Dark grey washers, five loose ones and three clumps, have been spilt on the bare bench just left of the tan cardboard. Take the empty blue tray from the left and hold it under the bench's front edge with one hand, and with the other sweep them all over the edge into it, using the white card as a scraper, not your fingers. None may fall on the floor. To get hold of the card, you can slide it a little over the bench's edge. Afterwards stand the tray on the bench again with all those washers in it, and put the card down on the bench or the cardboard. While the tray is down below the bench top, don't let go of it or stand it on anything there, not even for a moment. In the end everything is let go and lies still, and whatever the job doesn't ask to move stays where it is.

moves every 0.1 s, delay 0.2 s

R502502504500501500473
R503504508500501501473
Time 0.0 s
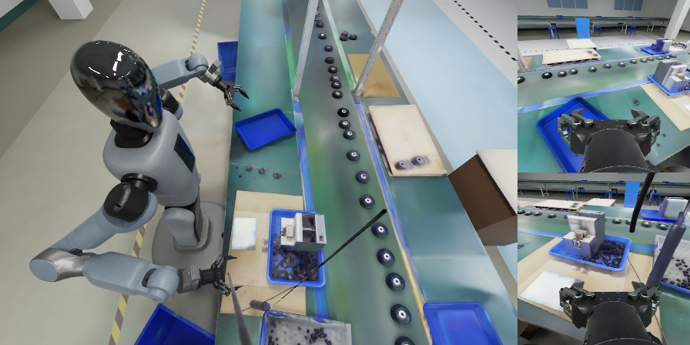C557 R484741287578559521526500403103e336693291 L485702482576557468463498407104e343673477

R508507520500502502480e504502493
R512510528499504502495e508506491
R516514543500504503500
R520517550500505504500
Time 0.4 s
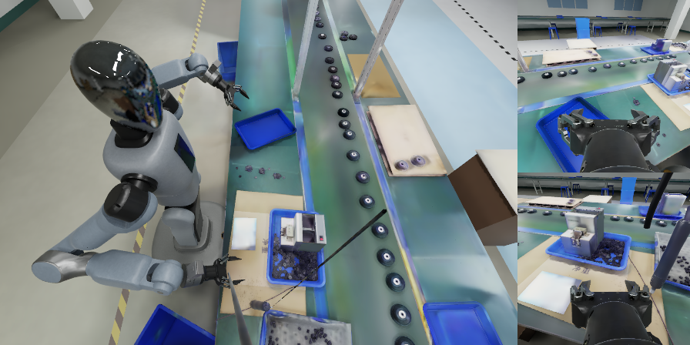C557 R486744291577561517522500402076e338695290 L485702482576557468463498407104e343673477

R523517555501506503500
R523517556501506503500e550520446
R518519552500504504500e563519441
R517521547499504505500e567528463
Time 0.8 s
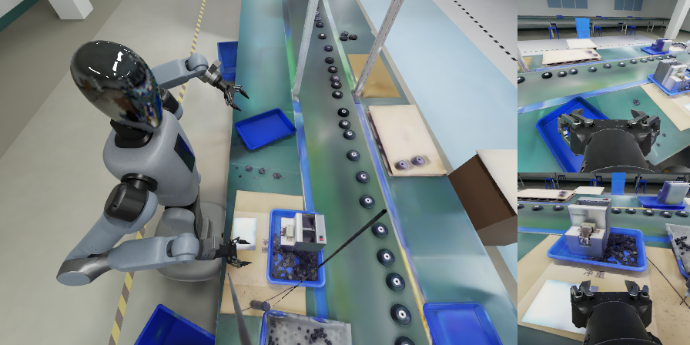C557 R494752310575565509511500401076e349705287 L485702482576557468463498407104e343673477

R513519536499502503500
R510516525499501501500
R505519511
R502520504e516497483
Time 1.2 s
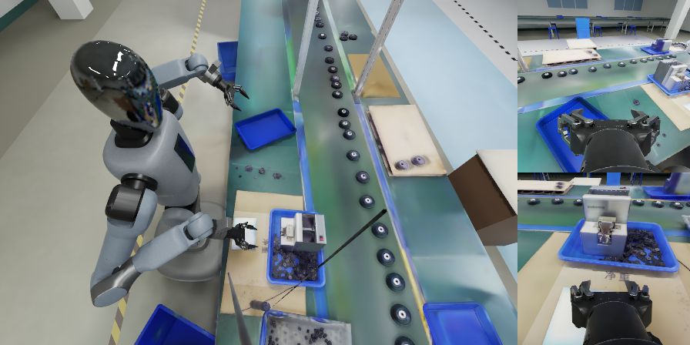C557 R500759326573569504505500400076e369714273 L485702482576557468463498407104e343673477

R500517499e518492475
R500513498
R500507500
R499505499e505498494
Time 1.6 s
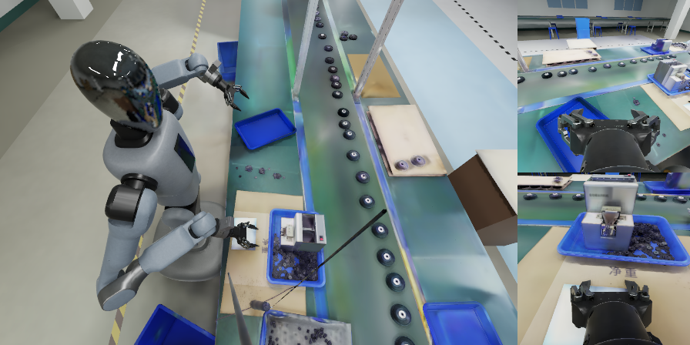C557 R501765328572569503505500400076e375715271 L485702482576557468463498407104e343673477

R498505499e504498494
R498505499
R498505499
R498505499
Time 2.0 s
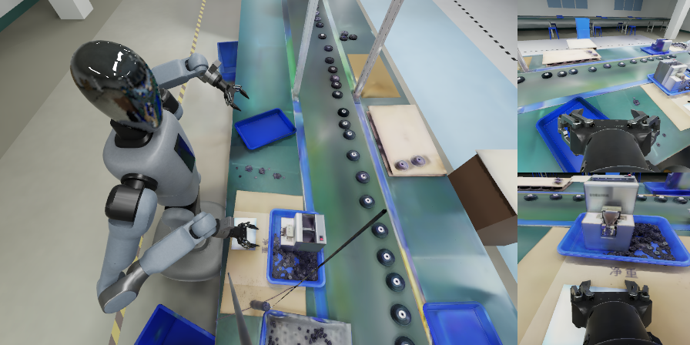C557 R501766328573568503505500400076e376714269 L485702482576557468463498407104e343672477

R498504499
R498504499
R498505499
R498504499
R498504499
R498504499
R498504499
R495503499
R493502499
R486502499e503488483 Le496479503
R480502500e503483478 Le495471504
R475503502 L499502500
R472503503
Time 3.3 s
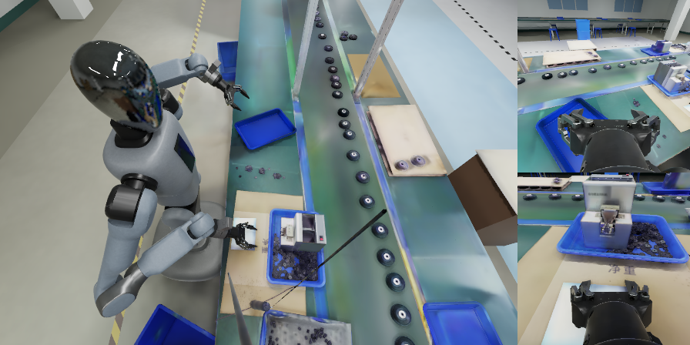C557 R498766327573568503504500400076e376711266 L485702482576557468463498407104e342669478

R470503503 Le497475503
R470503503e492480486 Le497468504
R472503503e495482487 L499502500
R475504503
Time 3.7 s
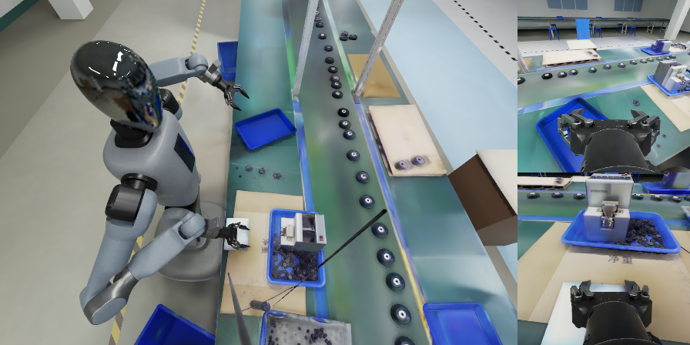C557 R490765327573568503504499400076e372705261 L485702482576557468463498407104e342664479

R481504502 Le499477502
R486504502 Le499473503
R491498502
R493492502
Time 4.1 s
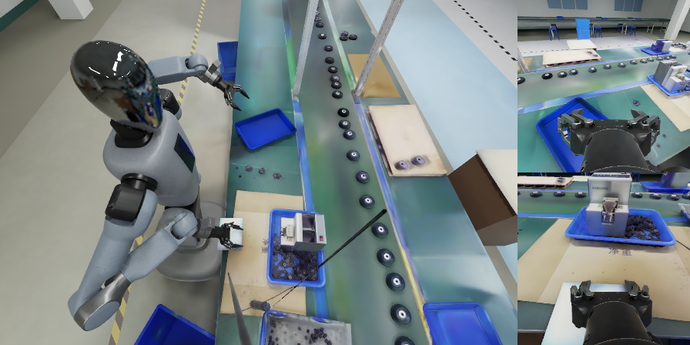C557 R482765327573568503504500400076e370699257 L485702482576557468463498407104e341658479

R495483502500499500460
R498474501499498498460 Le501480502
R493478499495494493470 Le501480502
R488485498492490488488 L499502501
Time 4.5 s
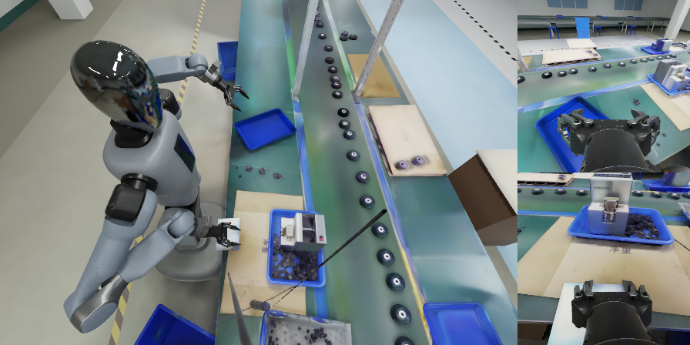C557 R479762328572569503506498400056e369696255 L485702482576557468463498407104e341655479

R475494499488486487500 L499502501502500500460
R471495497484483484500 L497506501504500500460
R466497497483482483500 L493514501508501500460
R465498495482481483500 L490521501512501500460
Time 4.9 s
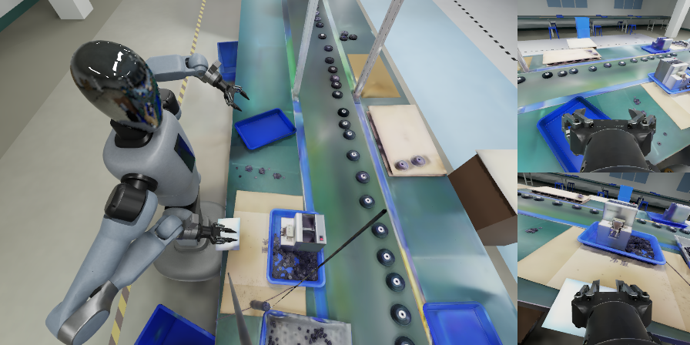C557 R475755326582557505517484403035e371686248 L485703482575558469462499407095e341652480

R465499494481481483500 L486529500517502500471
R467498493481481482500 L483535499521503500483
R468499494481481481500 L481539498523503501495
R470500494481480481500 L480541497524503501500
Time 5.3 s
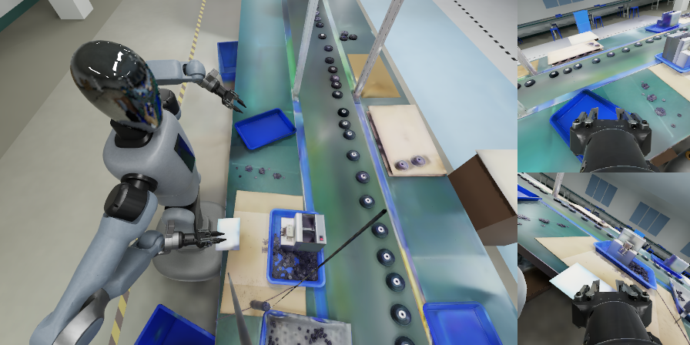C557 R461751325593532519534448422035e376673241 L480713485575563482461522411038e337650475

R476506496481480481500 L480541493525504500500e489497481
R482510497481480480500e497503502 L481540490525504500500e491501485
R490516499481481480500e494510505 L486536486524503500500
R496521498481482480500 L487536485524503501500
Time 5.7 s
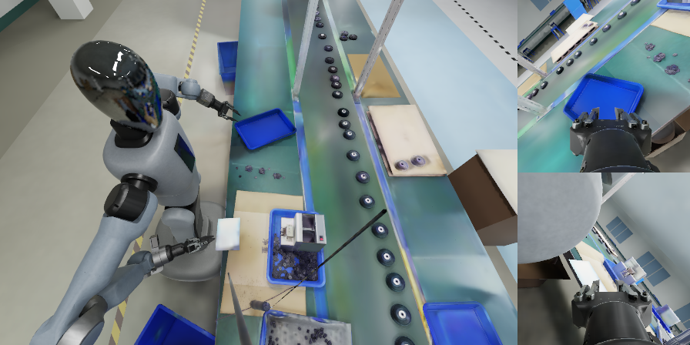C557 R449751325590512541533419451035e379671239 L473731486575566506457555428035e333648468

R500521500482482480500 L489534482523504501500
R502521499483483481500 L490533481522503501500e509520514
R502517499486486484500 L492527482518503501500e507526508
R502514499488489487500 L493523485514502501500
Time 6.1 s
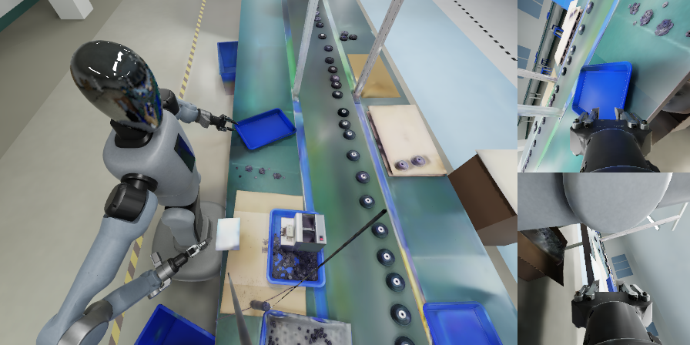C557 R446759326577502564516403483035e378676240 L469744483575559529455578458035e335652470

R502508501493493491500 L493517491509501501500
R502505501496496495500e498505503 L494513492504501501500e495514489
R501501501498498498500 L495507497e492507487
R502499500 L494506499
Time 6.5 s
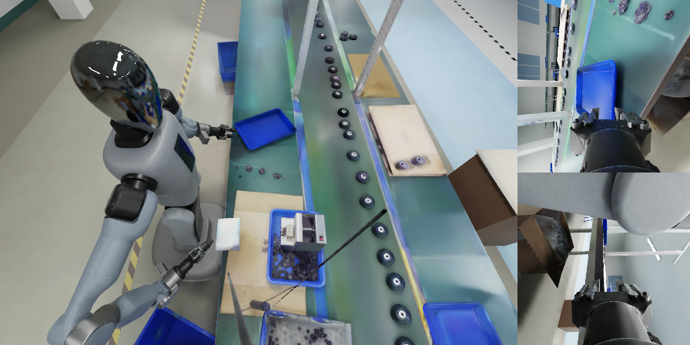C557 R446764326567500574501400499035e380680241 L468750478576552538454585476035e337662473

R501498501 L495504499
R501498501 L494504499
R501498501 L494504499
R501498501 L496503500
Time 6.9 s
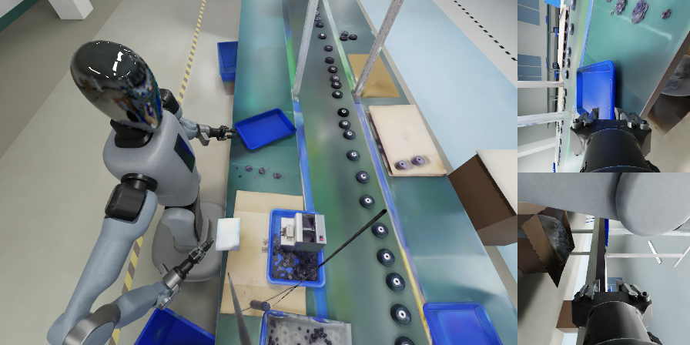C557 R446765326566501575500400501035e379680242 L468751478576552539454586476035e336665470

R501498501 L498501500
R501498501
hold
hold
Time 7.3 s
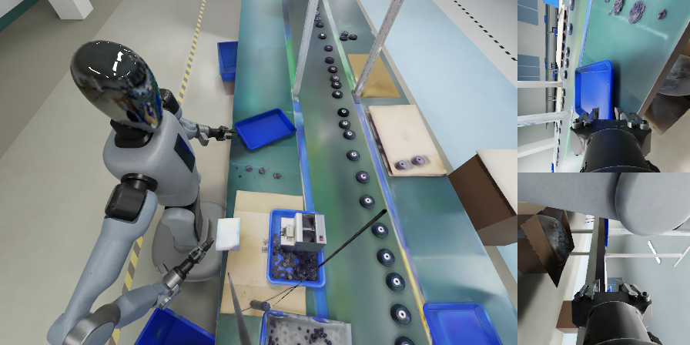C557 R446764326566501575500400500035e380680242 L467752478576553538453585476035e335664470

hold
R503500502 L504504502
R505500503 L509508505
R510499506 L517515509e503532493
R513500509 L522519511e505541489
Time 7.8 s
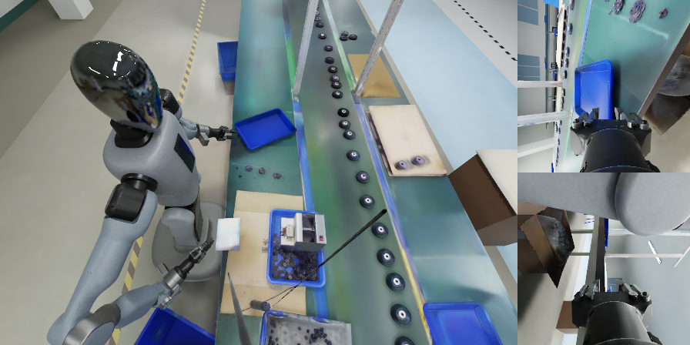C557 R447764326566501575501400500035e380680242 L468753478576552538453585476035e336666470

R515499510 L523518513
R516499510 L521516512
R512499508 L516510509e505525491
R509498506 L511504506e500522484
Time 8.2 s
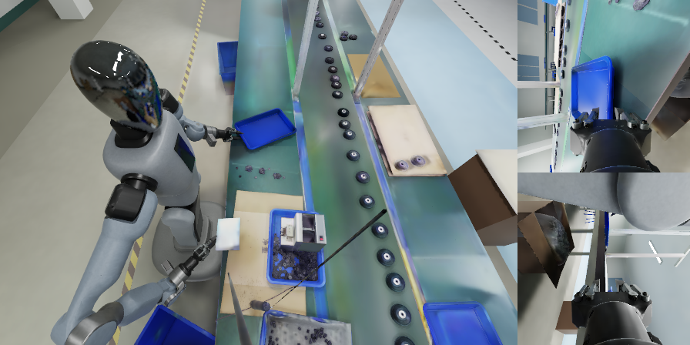C557 R452765329566501575501400501035e380682242 L476760482576553538453585476035e338678468

R504500503501501499465 L505500504500499500464
R502499501501501499465 L502499502500500500464
R500501499500500500477 L501499501500500500476
L502497501501500499489
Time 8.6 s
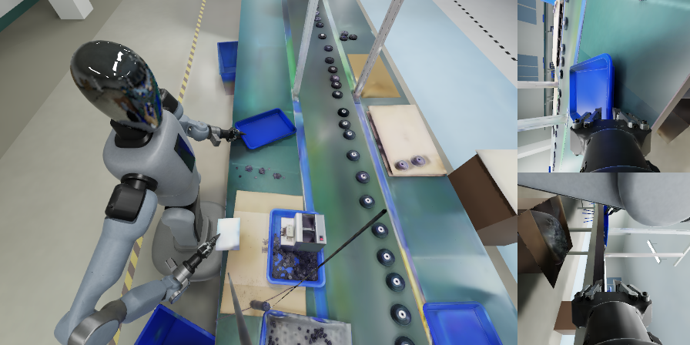C557 R455764332566500575500400500013e380684243 L479762484576553538453585475018e340685466

L502498500501500499489
L502498500501500499489
L501498501
hold
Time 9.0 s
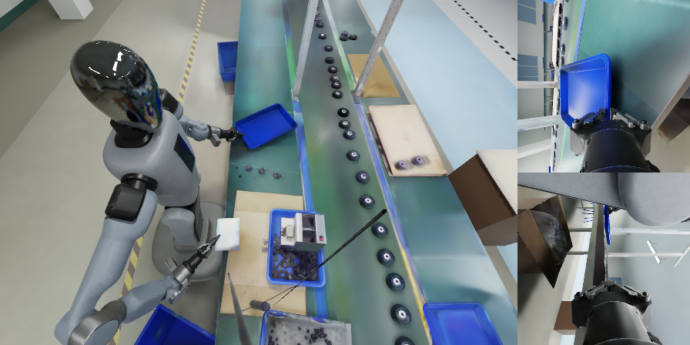C557 R455764331566500575500400500002e380684243 L480762484576553538453585476011e340685466

hold
R500496500 L500496500
R500491500 L500492500
R500481501 L500483499e492501485
R500474502 L501478499e490501481
R500478502 L502480499
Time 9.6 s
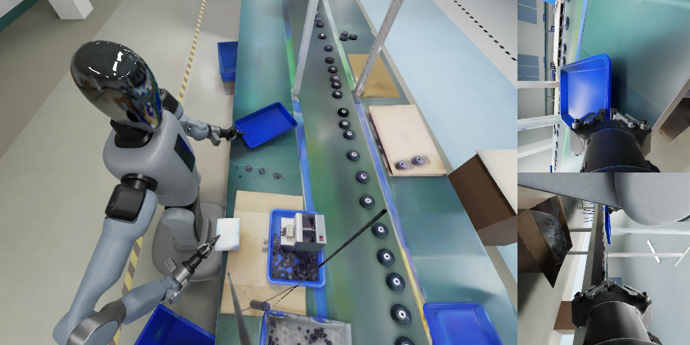C557 R455762331566500575500400500002e381682242 L479760485576553538453585476011e339685465

R499485502 L502485499
R499492502 L500493499e496503490
R500497502 L500497499e497505490
hold
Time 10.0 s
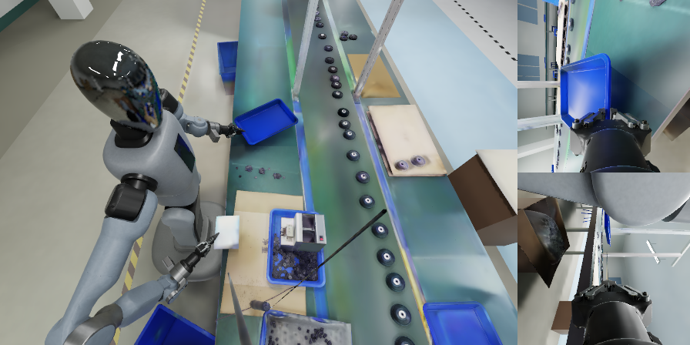C557 R455755331566500575500400500002e383676239 L480753485576553538453585476011e337684461

L502499499
L502499499
hold
hold
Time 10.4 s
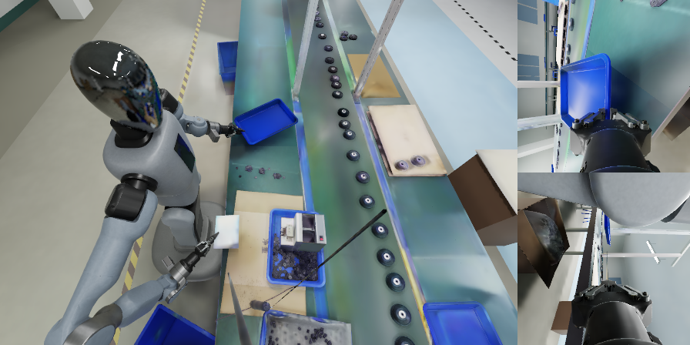C557 R455755331566500575500400500002e383675238 L480753485576553539453585476011e336685458

hold
R502496501500500502498 L495500499
R504493503500500504498 L489500498500501501490
R508483507501498509498 L474501498500503501490
R511476511502497514498 L464501498499504501490e476463476
R516464517503495518498 L446505498499504503490e474445473
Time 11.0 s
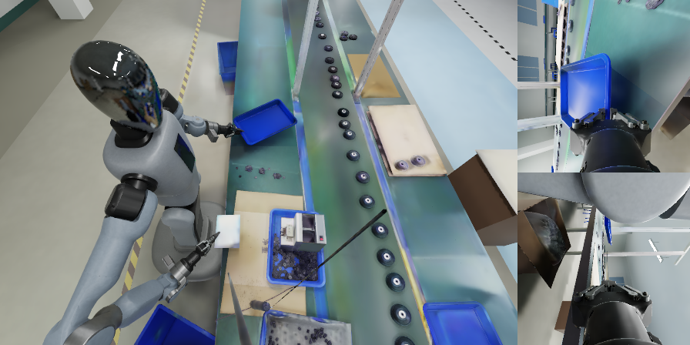C557 R456753332566504575505400500002e387671237 L477753484577553537453585477011e333681456

R518458521503495522498 L438503497500505503490
R523454527503494523498 L430506497500506504490
R523455532504494525498 L428506498500506504490e495426490
R528458535503495524498 L425507499500506504490e502432496
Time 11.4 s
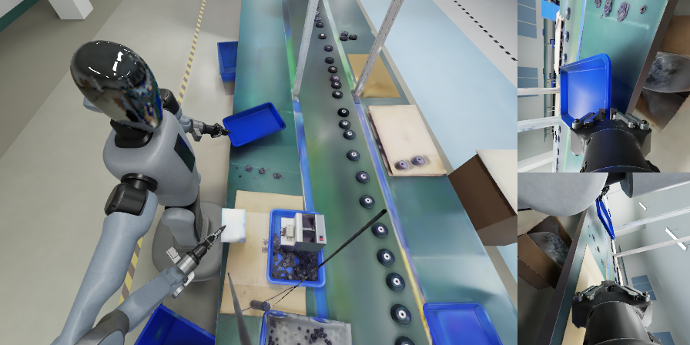C557 R465741337559521578535406498002e405650232 L456753481579554529450584481011e325659447

R531463537502495523498 L425508496499506504490
R536469541501495521498 L424508498499505504490
R539474543500496520498e523499505 L425507498500505504490
R542481545500498519498e557493517 L425506498500506505490
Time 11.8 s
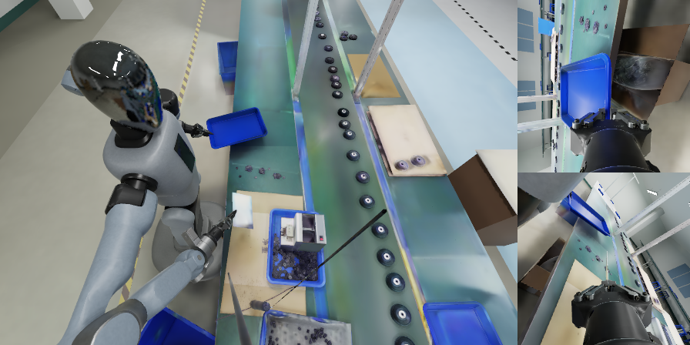C557 R478727350543539581568427498002e425629236 L429753478581556520446583486011e325634443

R543492547498498519498 L424506498500506505490e507478503
R546501549497498517498 L424506499500505504490e506486505
R548507548496499515498 L424507497499506504490
R551512547496500513498 L432507498500505504490
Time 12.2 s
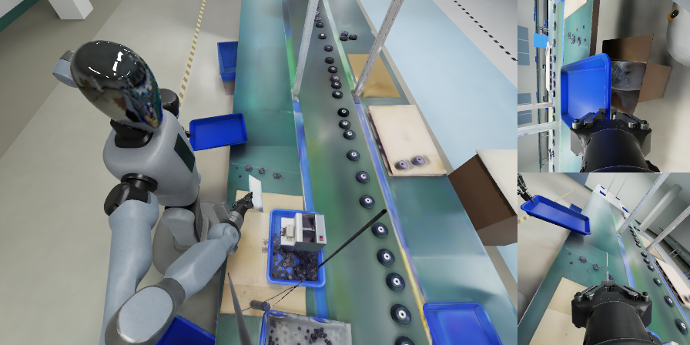C557 R495721369528551582588452500002e445624245 L401754476580558512442581492011e327624442

R553514547495501512498e556506553 L439507500500504504490
R554516547495502512498e549513553 L458516496500503503490
R554514549496502512498 L472526495500503502490
R555515547495502512498 L489540489500503500490
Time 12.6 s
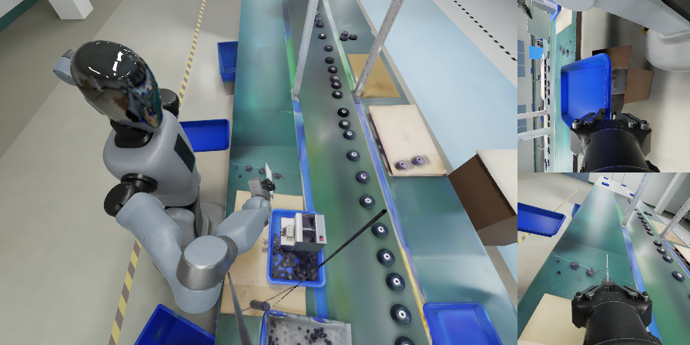C557 R511725386517560579596470502002e470621265 L378756474579561505440580496011e327624443

R556514547496502511498 L495551488
R551511541497502509498 L504549485500504500490e498541516
R546510534497503508498 L508542487500506501490e502534521
R535513522497503505498e512531528 L520526489500511501490
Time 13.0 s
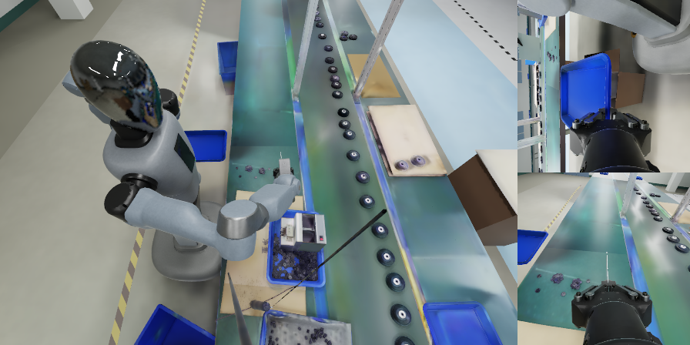C557 R531732409503567574600492503002e488630291 L373774468579562500438579499011e324639446

R525517514498502502498e508532517 L530513487500514500490
R513521506 L539503489500517499490
R506522503 L543500488500518499490
R503518499 L545498488500518500490
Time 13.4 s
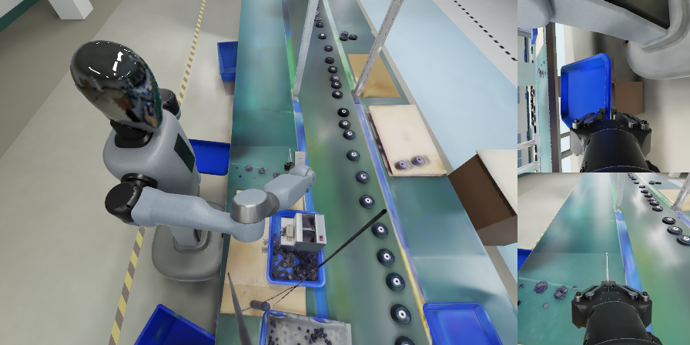C557 R542738418500570572600500500002e493640303 L382784463577562486438578510011e327647455

R502514498e500518497 L544498487500518500490
R501509498e500516495 L544498486500519499490
R500508498 L543498487500519499490
R499508497 L544498487500518499490
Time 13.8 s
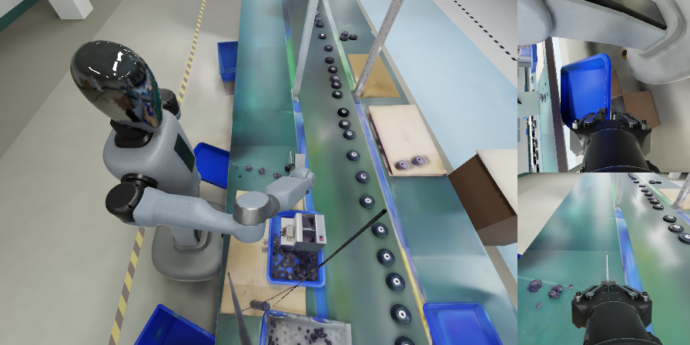C557 R544743419500569572600499501002e494646304 L400784457570563466443578527011e334648469

R499508497 L544498487500518499490e531507538
R499508497 L539498488499516499490e531507535
R499508497e499511496 L533499490499514500490
R499508497e499513495 L520500494500509500490
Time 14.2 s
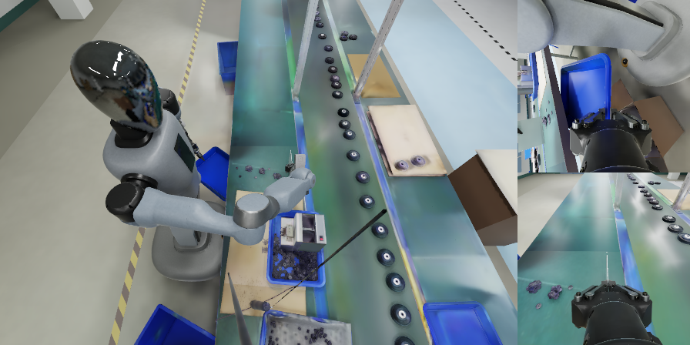C557 R544743419500569573600499500002e493648303 L418784452559562448454578542011e344650483

R499508497 L514499497500505500490
R499508496 L504500499
R498508496 L503499500
R498508496
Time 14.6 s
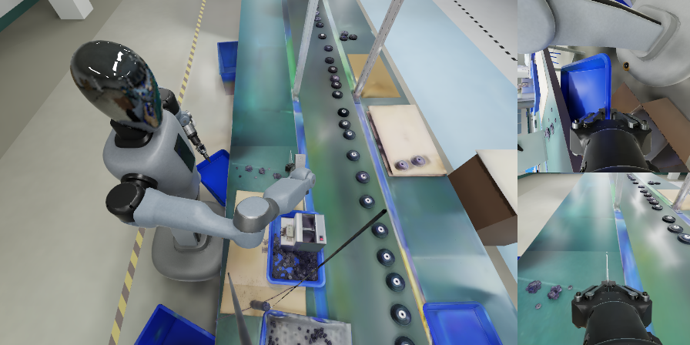C557 R544743419500569573600499500002e493650302 L425783450551562441459578547011e351652490

R499508496
R499508496
R498508496
R498508496
R499508496
R499508496
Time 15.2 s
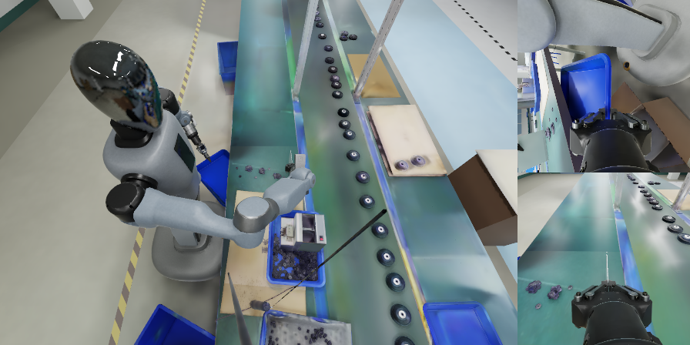C557 R544743419500569573600499500002e493650302 L426783449551562441459578547011e352653490

R498508496
R498508496
R499508496
R499508496
R494506496
R489505496
R477505496
R467505497
R460505499e495504481
R458505499e495506481
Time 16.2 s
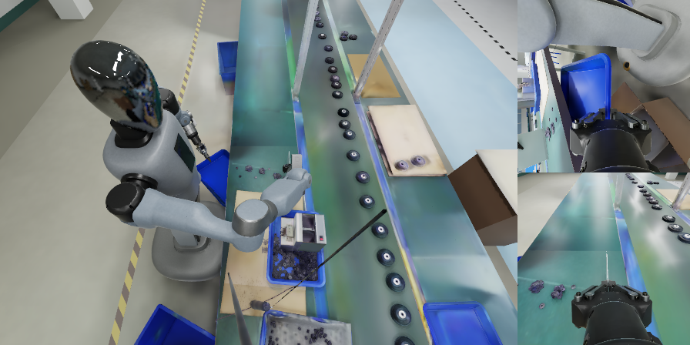C557 R540743419502569572600498499002e492649298 L426783450551562441459578547011e352652490

R456504500
R456504500
R456504500
R457504499
